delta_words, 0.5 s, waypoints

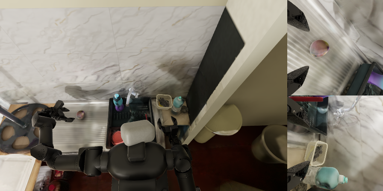R 179 1210 546, -19 24 95, 98 3 19, 92. L -599 1276 591, 43 82 37, 65 0 -76, 92. Camera 1375, 0 85 52, 100 -1 0

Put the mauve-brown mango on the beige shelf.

R up 1 L right 42 down 82 away 34 tipaway 0
